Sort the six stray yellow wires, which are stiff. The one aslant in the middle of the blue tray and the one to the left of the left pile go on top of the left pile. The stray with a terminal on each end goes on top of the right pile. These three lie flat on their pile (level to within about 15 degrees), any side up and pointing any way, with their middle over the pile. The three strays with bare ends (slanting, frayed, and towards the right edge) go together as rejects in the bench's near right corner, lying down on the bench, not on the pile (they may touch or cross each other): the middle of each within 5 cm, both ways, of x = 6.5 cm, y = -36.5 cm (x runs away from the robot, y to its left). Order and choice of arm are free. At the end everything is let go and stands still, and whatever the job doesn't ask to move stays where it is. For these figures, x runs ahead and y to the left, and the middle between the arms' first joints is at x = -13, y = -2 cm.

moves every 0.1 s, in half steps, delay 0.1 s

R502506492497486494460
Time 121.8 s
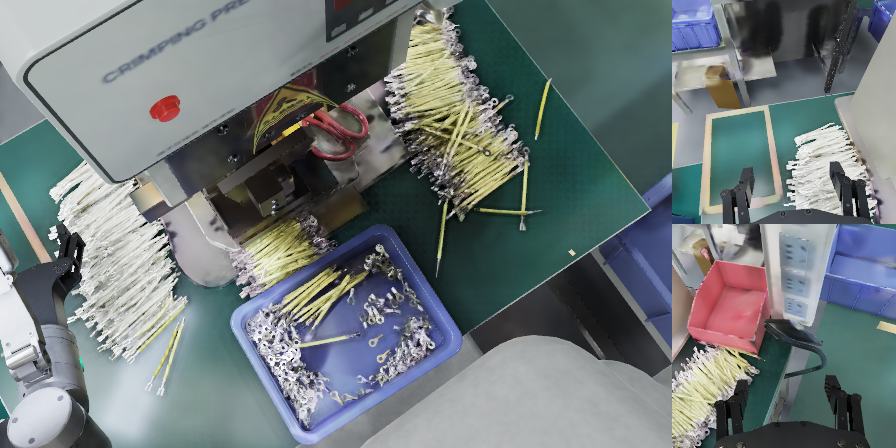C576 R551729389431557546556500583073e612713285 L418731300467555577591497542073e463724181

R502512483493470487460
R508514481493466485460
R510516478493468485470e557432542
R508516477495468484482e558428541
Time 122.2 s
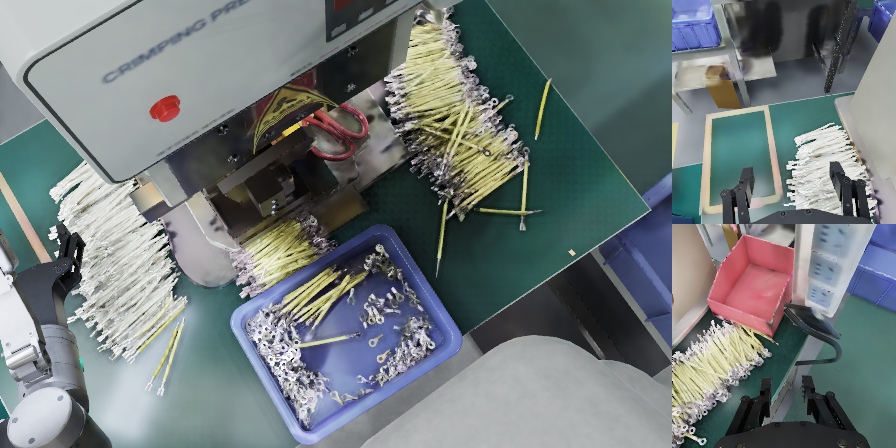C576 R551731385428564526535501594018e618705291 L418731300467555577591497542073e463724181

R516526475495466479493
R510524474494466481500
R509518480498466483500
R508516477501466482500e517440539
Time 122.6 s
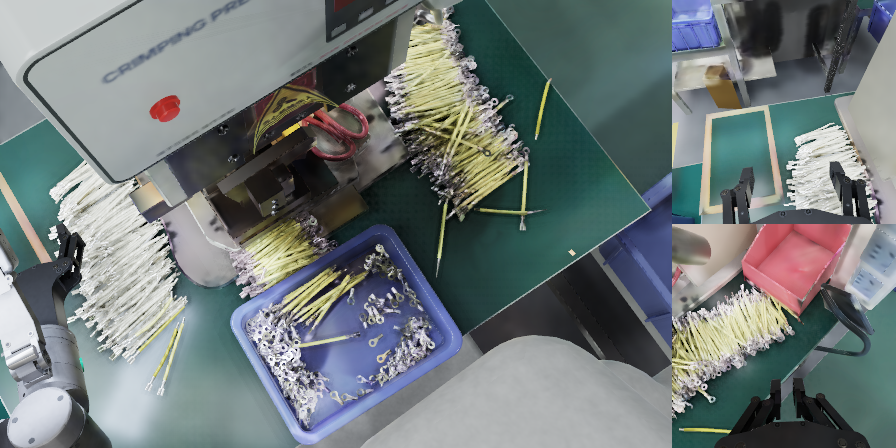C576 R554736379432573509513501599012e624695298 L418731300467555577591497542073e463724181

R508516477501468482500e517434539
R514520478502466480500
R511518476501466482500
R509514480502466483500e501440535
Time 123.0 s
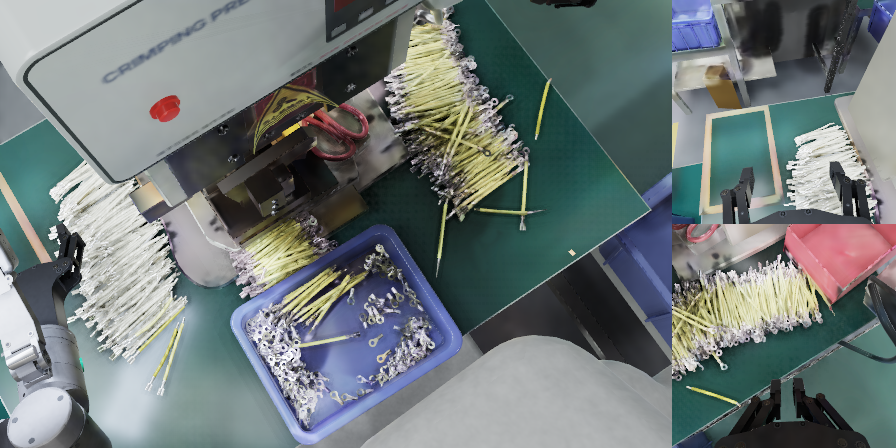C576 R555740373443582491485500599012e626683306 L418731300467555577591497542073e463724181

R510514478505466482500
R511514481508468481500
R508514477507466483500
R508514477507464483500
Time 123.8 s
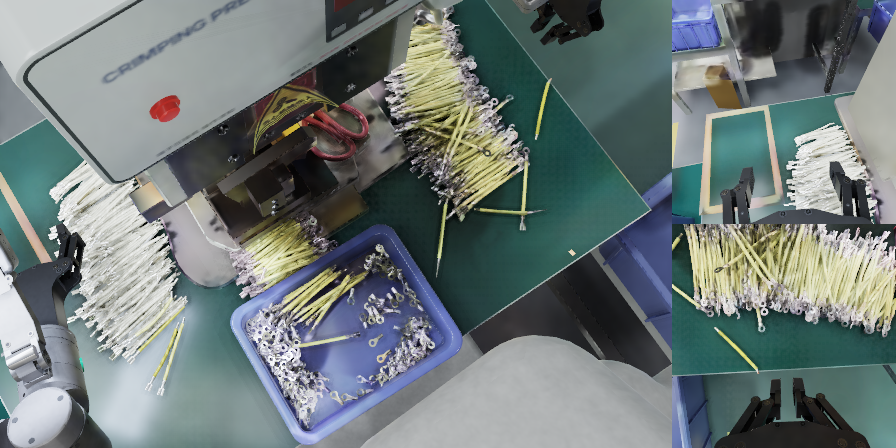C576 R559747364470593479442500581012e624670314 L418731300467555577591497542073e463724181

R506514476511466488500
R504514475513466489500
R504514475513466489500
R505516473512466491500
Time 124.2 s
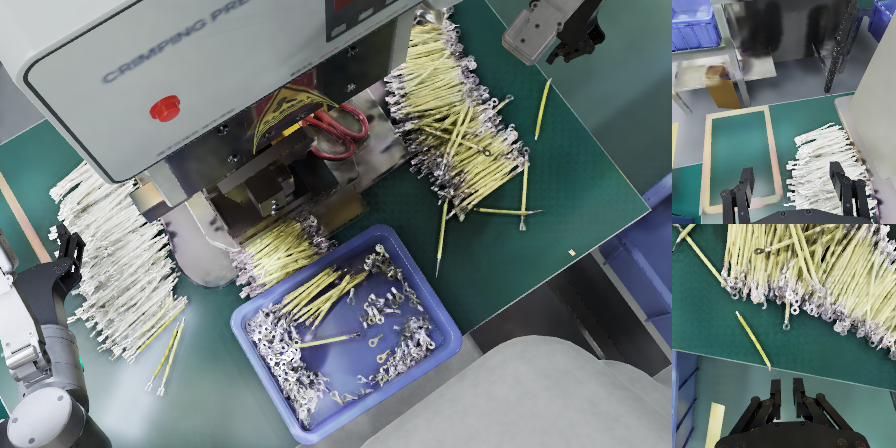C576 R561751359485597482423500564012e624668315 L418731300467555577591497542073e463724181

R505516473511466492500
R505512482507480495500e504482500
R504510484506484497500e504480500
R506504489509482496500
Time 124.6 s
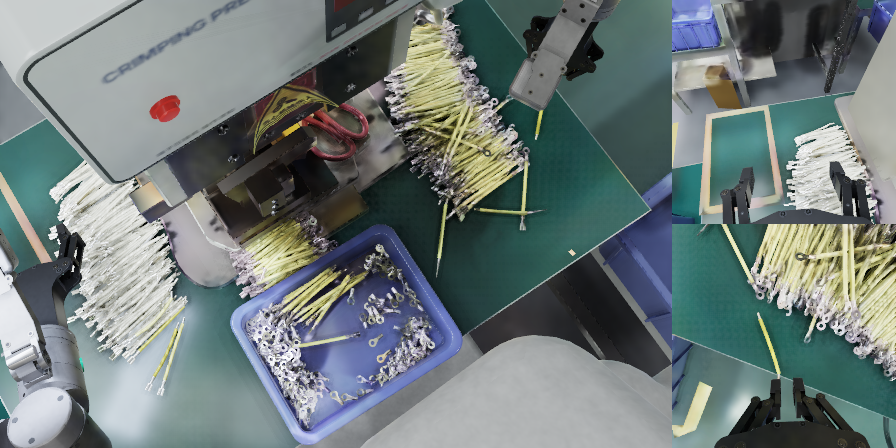C576 R562754355493599486412500548012e625667315 L418731300467555577591497542073e463724181

R502506488509482496500
R501506489506484497500
R502506488506482497500
R502508488508480498500
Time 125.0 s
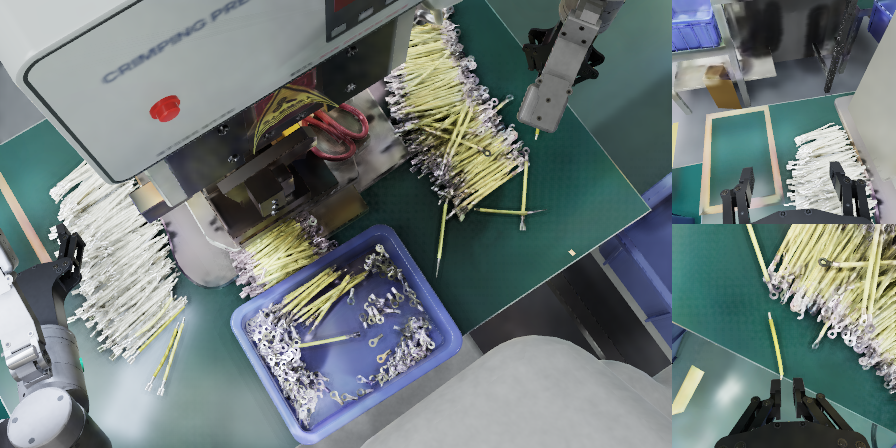C576 R562755353497600492407500537012e626665314 L418731300467555577591497542073e463724181

R503510486508478498500
R504508489505486498500
R502504492
hold
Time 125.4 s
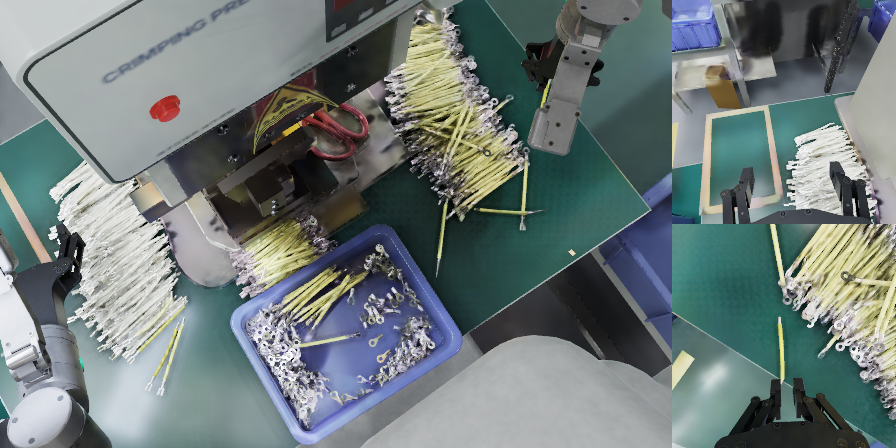C576 R563756351499600497403500526012e627664313 L418731300467555577591497542073e463724181

hold
hold
R500506496
R499510493
R500512491
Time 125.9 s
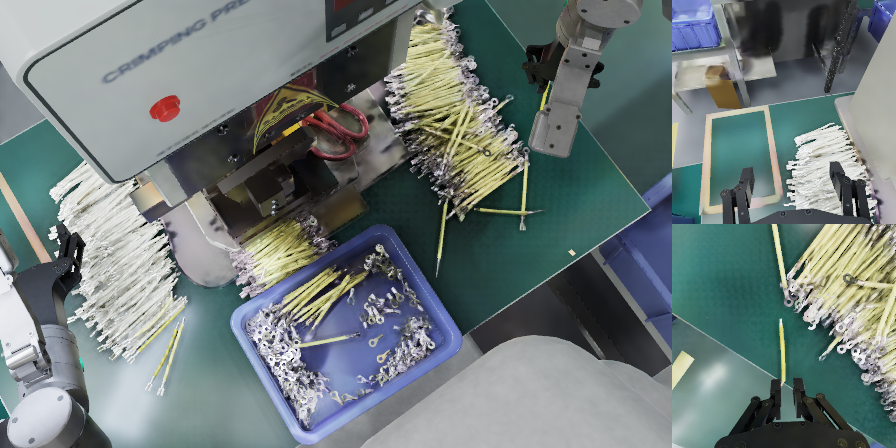C576 R563757351499600497403500526012e627664313 L418731300467555577591497542073e463724181

R499508493
R499508493
R498510495
R499514493
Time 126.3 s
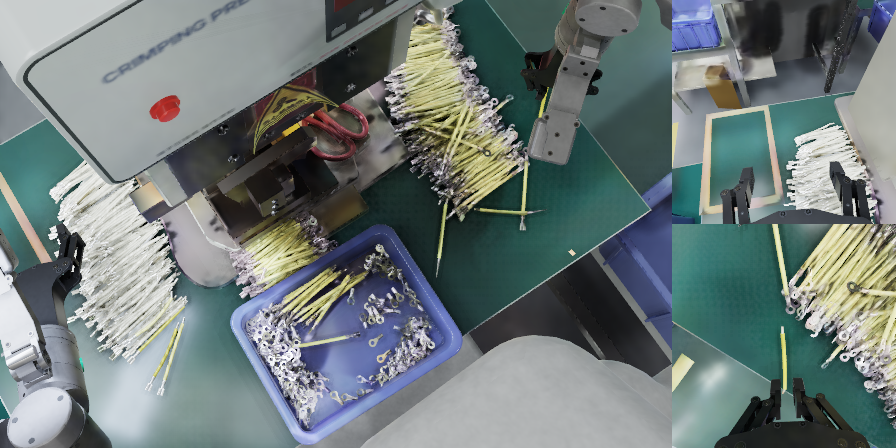C576 R563758350499600497403500526012e627665313 L418731300467555577591497542073e463724181

R498510492
R497508489
R495508488
R498506492
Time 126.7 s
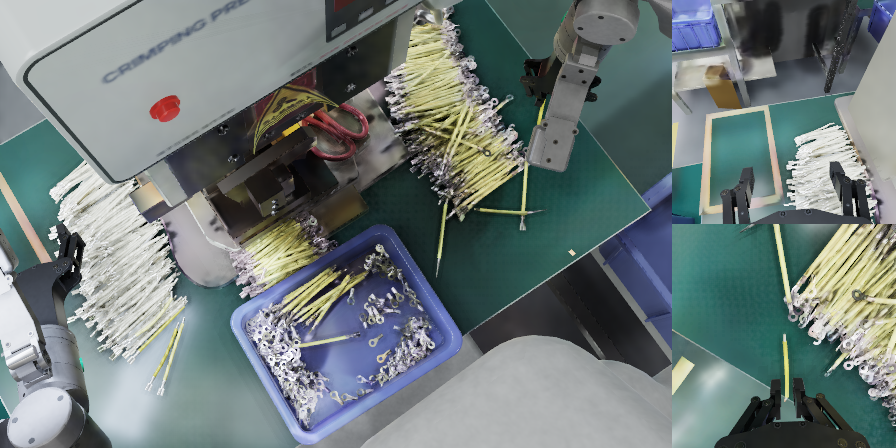C576 R563761348499600497403500526012e627665313 L418731300467555577591497542073e463724181

R497504496
R498506499e494492506
R498508499e494492506
R497504505
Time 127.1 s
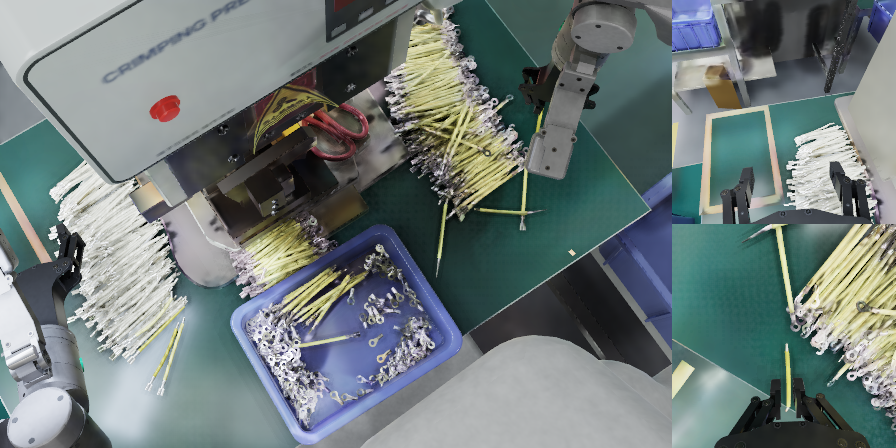C576 R563762347499600496403500525012e627664313 L418731300467555577591497542073e463724181

R497504505
R496506503
R497508501
R499508502
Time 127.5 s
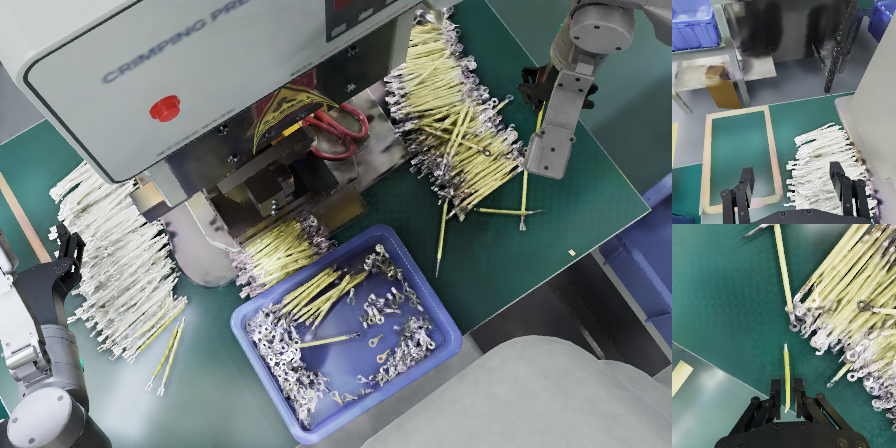C576 R563763347499600497403500526012e626664313 L418731300467555577591497542073e463724181

R499508502
R499508502
R498510499
R498510499
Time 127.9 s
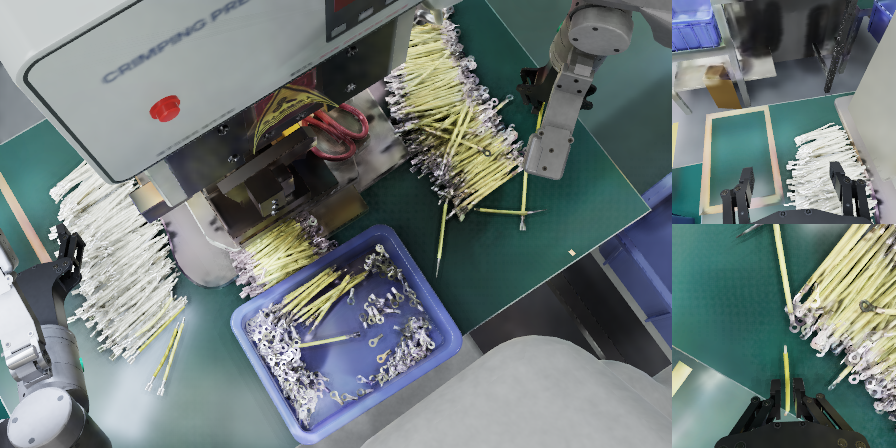C576 R563765347499600497403500526012e626665314 L418731300467555577591497542073e463724181

R498508499
R500508500
R499510502
R499510502
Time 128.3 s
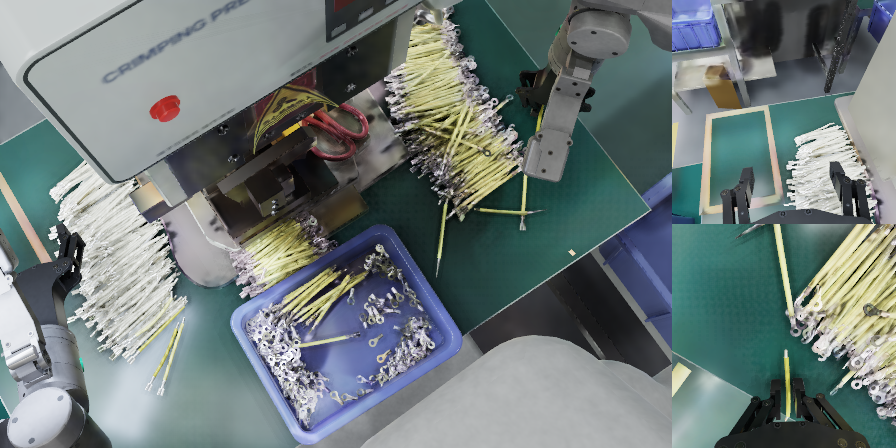C576 R563766347499600497403500526012e626665314 L418731300467555577591497542073e463724181

R498508499
R500500500
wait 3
R500502500
R500506500
R500506500500500500490
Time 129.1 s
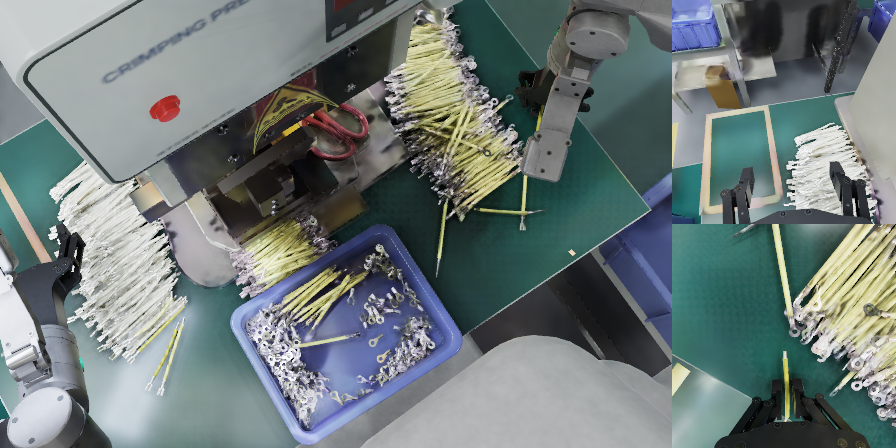C576 R562766347499600497403499526010e626665314 L418731300467555577591497542073e463724181

R500506500500500500490
hold
R500502500
R500492500
R500482500
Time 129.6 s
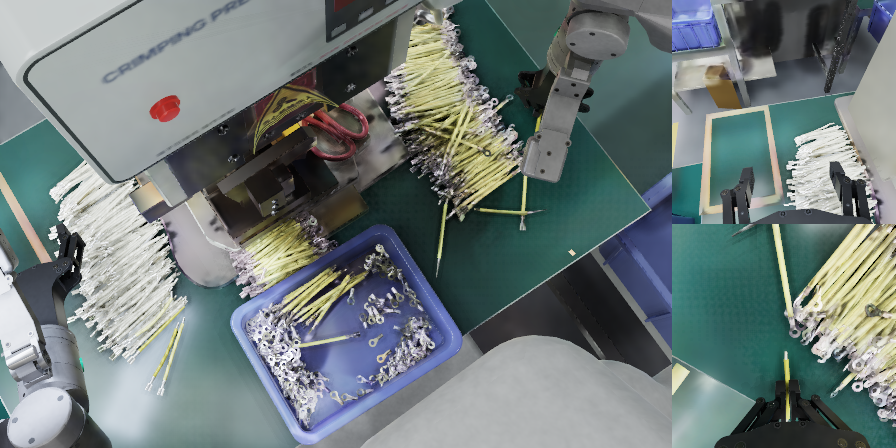C576 R563767347499600497403500526004e626665314 L418731300467555577591497542073e463724181

R499460502
R495444504
R494462506
R495486504
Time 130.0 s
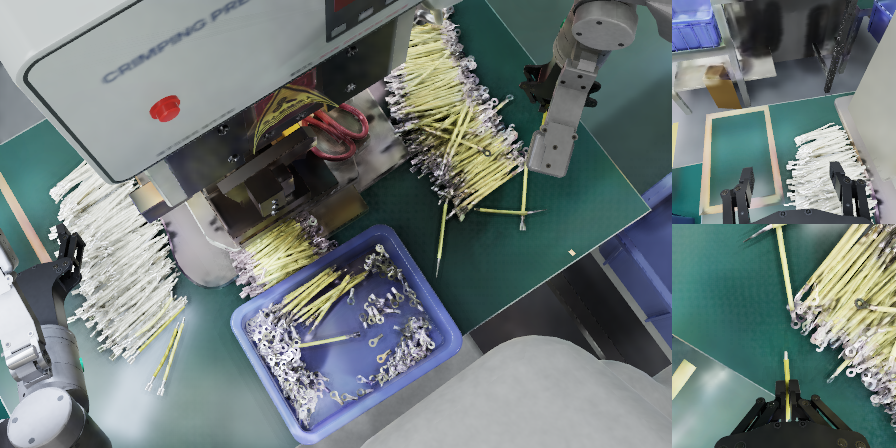C576 R563759347499600497403500526004e627663313 L418731300467555577591497542073e463724181

R499496502
R499496502
R499496502
R497496501
R497496501
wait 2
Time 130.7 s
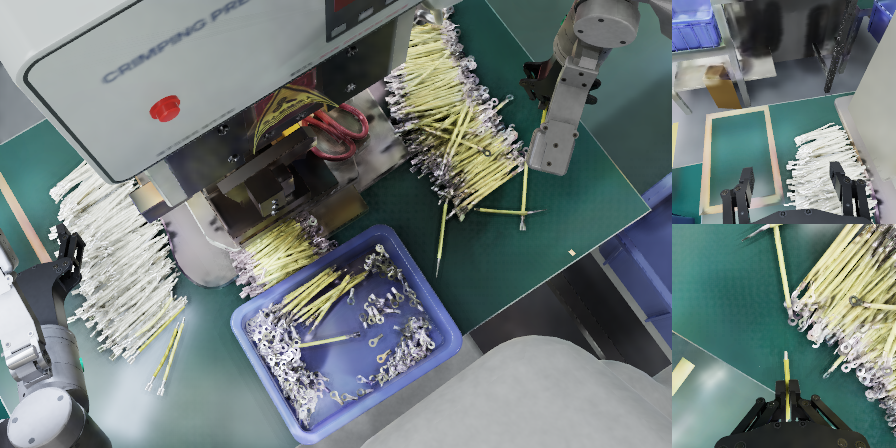C576 R562759347499600497403499526004e628662312 L418731300467555577591497542073e463724181

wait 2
R510500478500514500497
R520500454500530500497
R529504434498532499497
R532504429498530499497
R524504447498520499497
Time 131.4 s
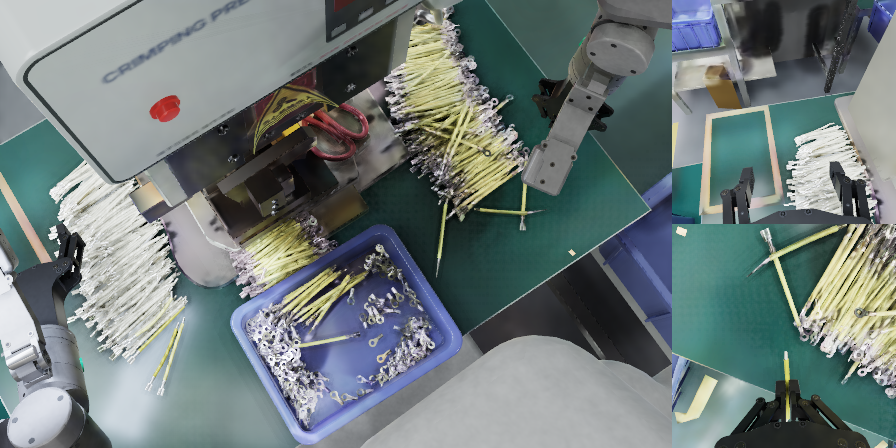C576 R566758339497600498410499544004e632658308 L418731300467555577591497542073e463724181

R524506447498520499497
R527506437498526499497
R525504445497520496497
R521510452498518499497
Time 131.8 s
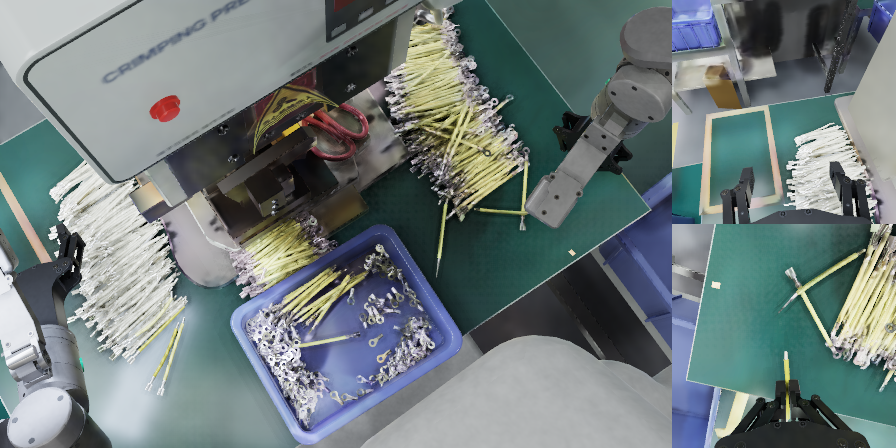C576 R571758327498600498420500560004e637653302 L418731300467555577591497542073e463724181

R518516455500518500497
R522518455496518498497
R516514463496514498497
R514516474498512499497
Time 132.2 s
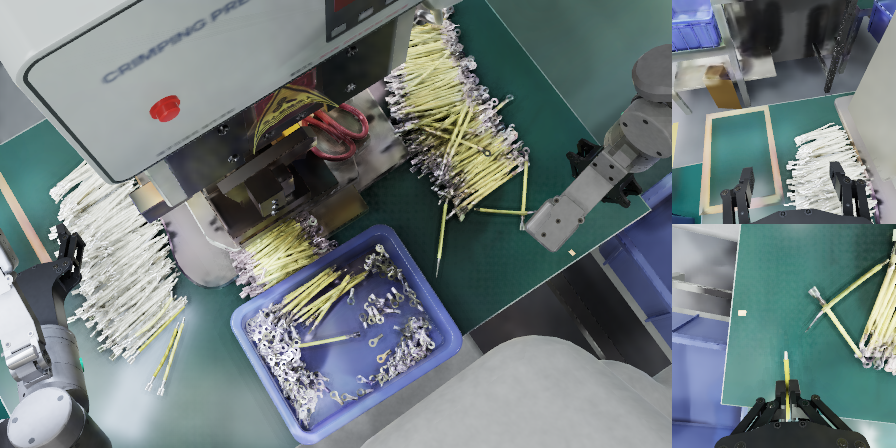C576 R574761320498600498428500570004e638650300 L418731300467555577591497542073e463724181

R510516478500512500497
R510516482499512497497
R507514483498508499497
R505514487497508501497
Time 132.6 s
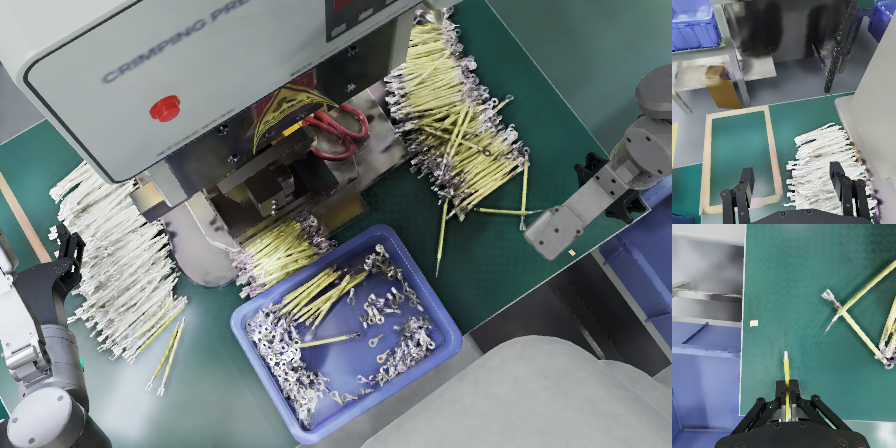C576 R575763317497600499434499575004e639649299 L418731300467555577591497542073e463724181

R506512485498508499497
R508512489501508498497
R504510489
R505506491498502499514
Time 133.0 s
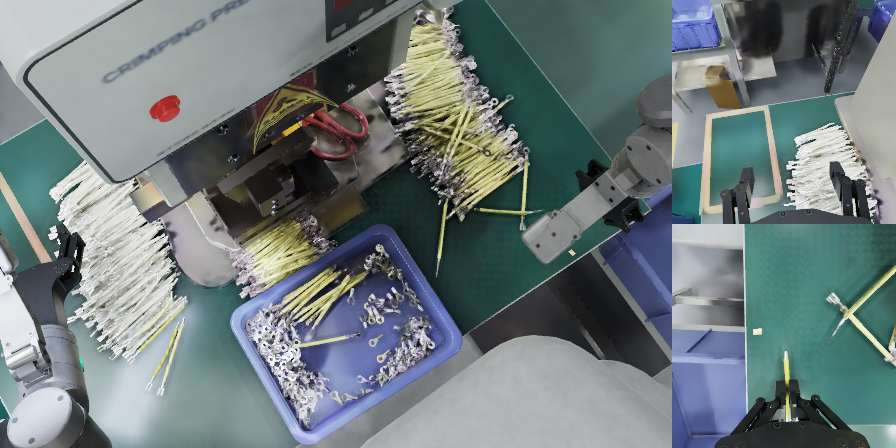C576 R576765315497600499438499578004e639649299 L418731300467555577591497542073e463724181

R503504495498502499508
R502504496498500499505
R502504496
R502504496
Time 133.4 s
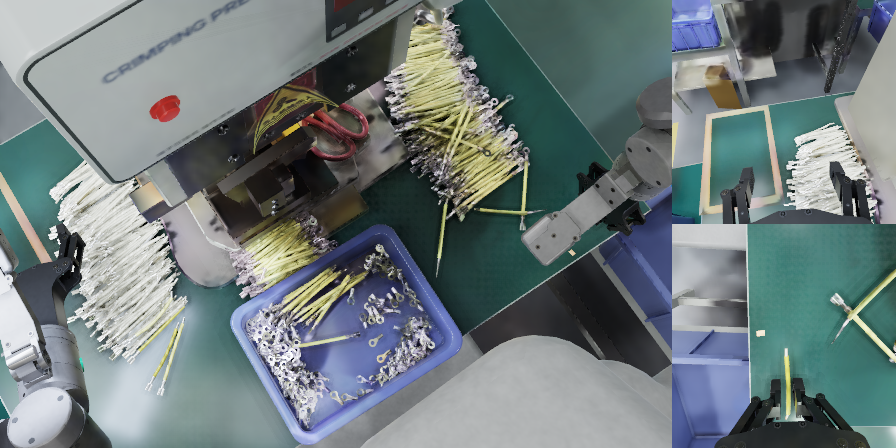C576 R576765315497600498438500579012e639649299 L418731300467555577591497542073e463724181

R501504498
hold
hold
hold
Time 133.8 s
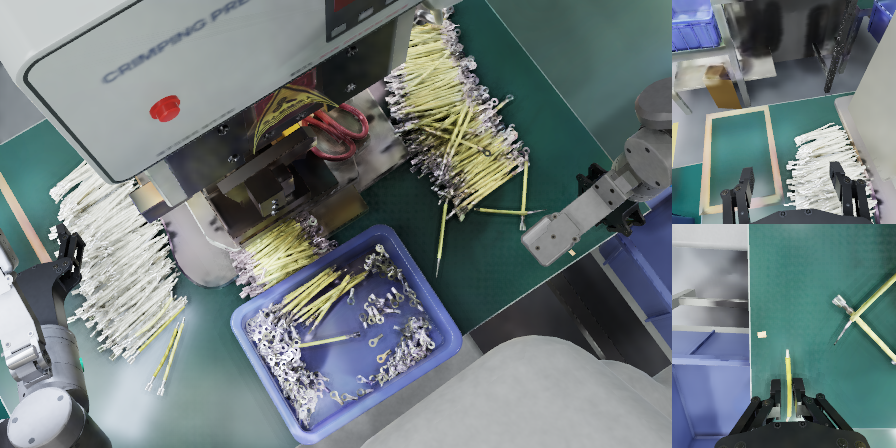C576 R576766315498600498438500579012e639649299 L418731300467555577591497542073e463724181

hold
R500486500
R500472500
R485468503502518501500
R470472504502534501500
R457478508504536500500
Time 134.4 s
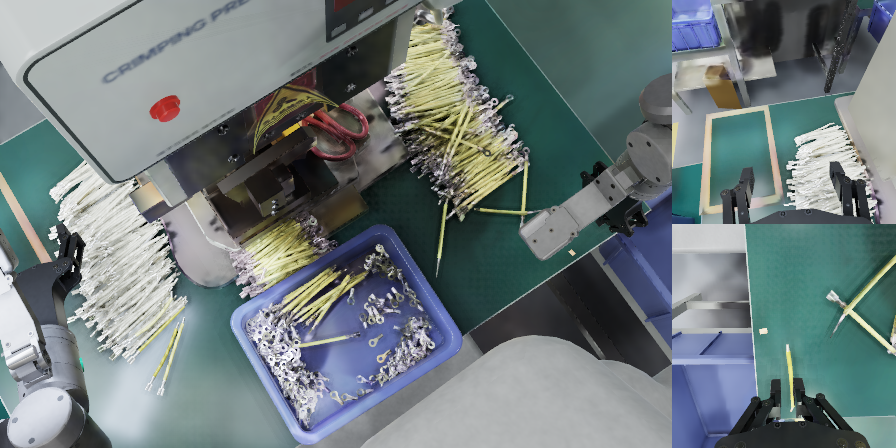C576 R576762314499600497446502584012e639649299 L418731300467555577591497542073e463724181

R448480508504536500500
R444486506502536501500
R446490507502534501500
R464494508502520501500
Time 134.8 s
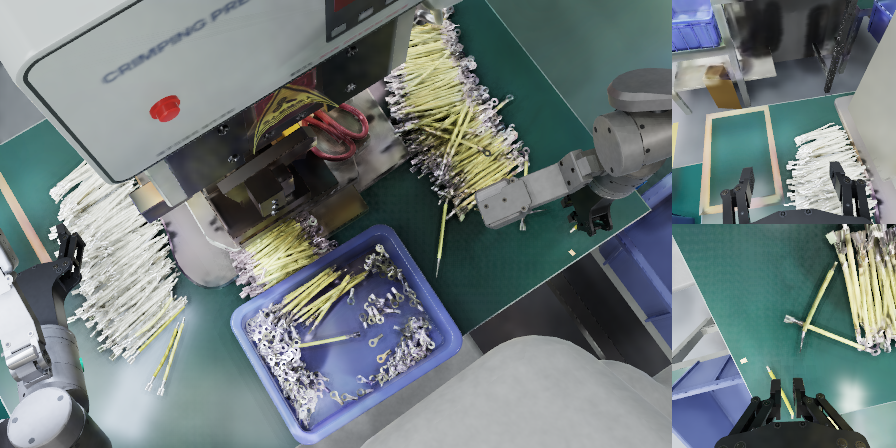C576 R565759314499600498475501597012e636654304 L418731300467555577591497542073e463724181

R471496507502518501500
R471498507503522499500
R471498507503518499500
R477498505502514501500
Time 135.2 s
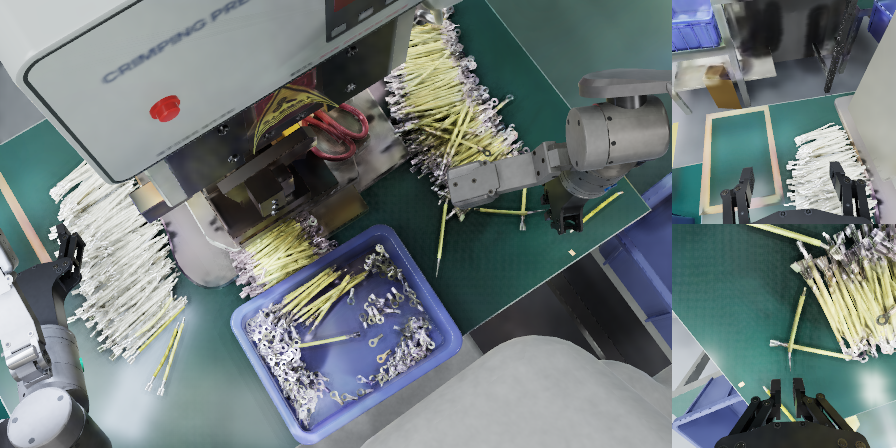C576 R560759315500600500488500599012e632658308 L418731300467555577591497542073e463724181

R482500504500514500500
R484500505501516498500
R484496509504516497500
R482492515505514498500
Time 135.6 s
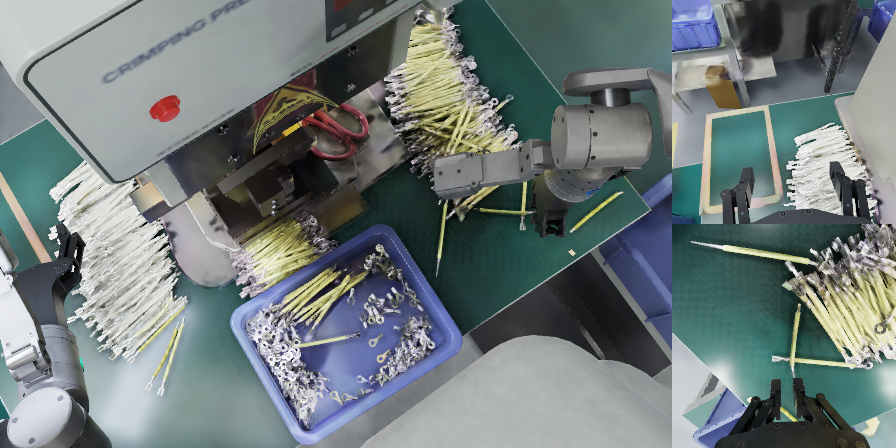C576 R557760314500600498500502600012e629659312 L418731300467555577591497542073e463724181

R482494515504514500500
R489498508502508501500
R495498504
hold
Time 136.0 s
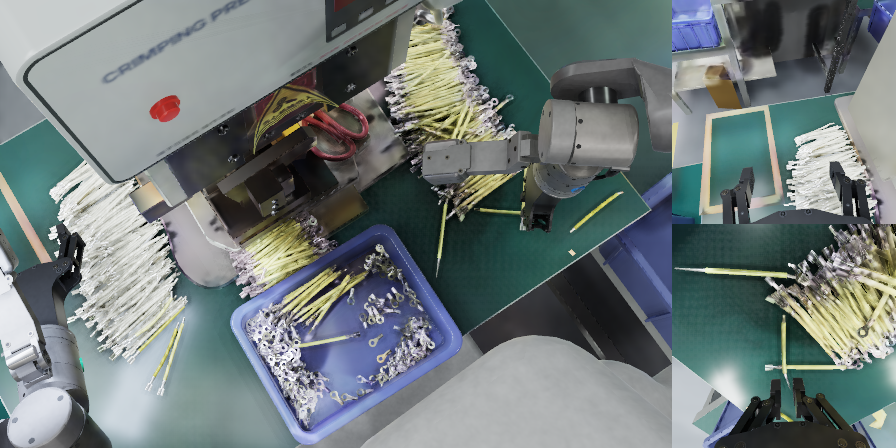C576 R555759316500600500506500600012e627658314 L418731300467555577591497542073e463724181

hold
hold
R495504502
R493508501
R493512501500498500500
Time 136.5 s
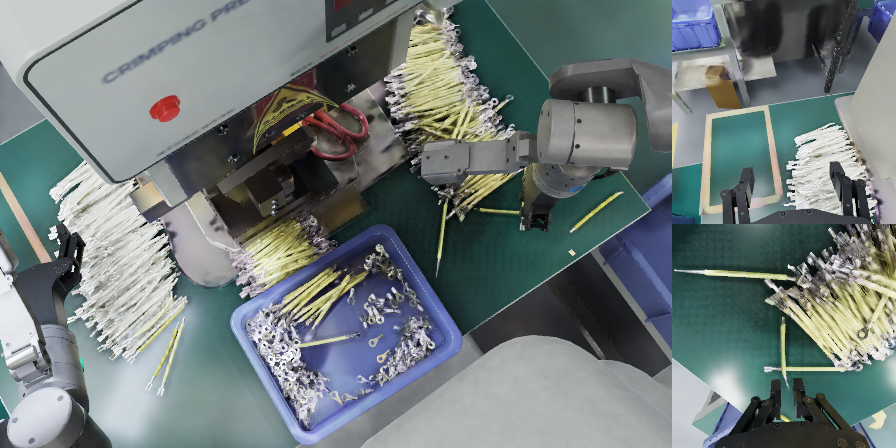C576 R554760316500600500506500600012e626658315 L418731300467555577591497542073e463724181

R493512501
R492512498498498499500
R493512496498496499500e480494516
R496508498e483488514
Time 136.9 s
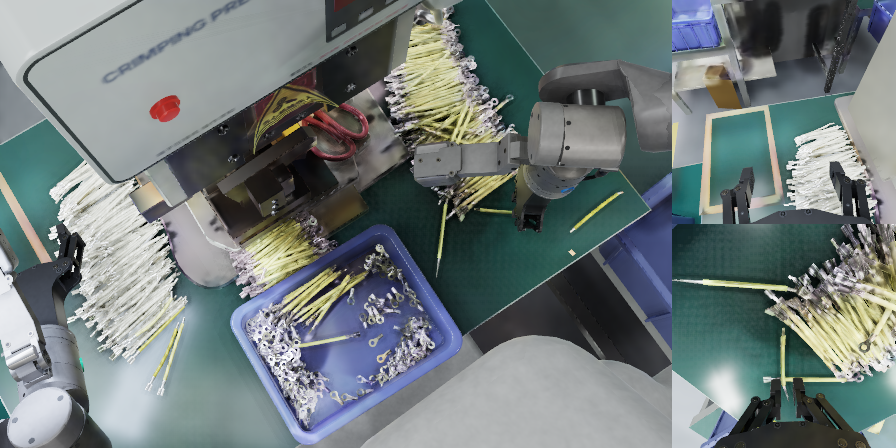C576 R553762315500600499504501600012e624659317 L418731300467555577591497542073e463724181

R498506504
R498510504
R499510502
R502508501
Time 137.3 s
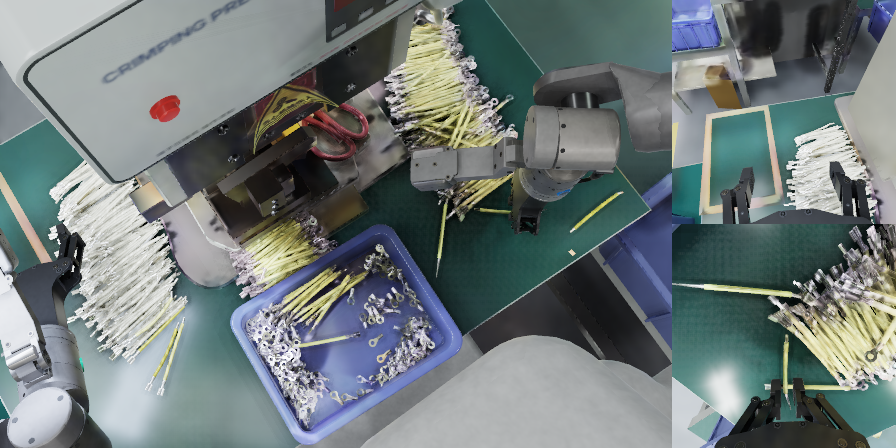C576 R552764316500600499504501600012e622658318 L418731300467555577591497542073e463724181

R502508501
R501508498e488490509
R501510498e487488511
R500506504
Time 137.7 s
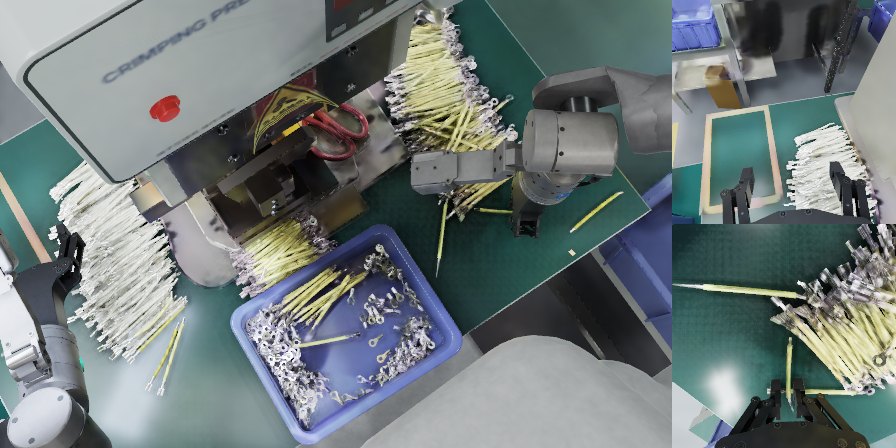C576 R552765315500600499503501600011e621657319 L418731300467555577591497542073e463724181

R500500500
hold
R500498500
R502498501
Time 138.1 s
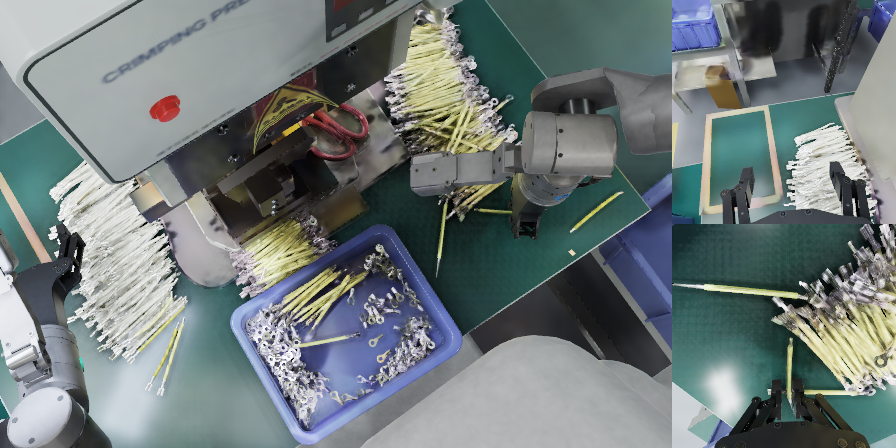C576 R552765315500600499503501600011e620657320 L418731300467555577591497542073e463724181

R502498501
R500500500
R500502500
R500502500498500499489
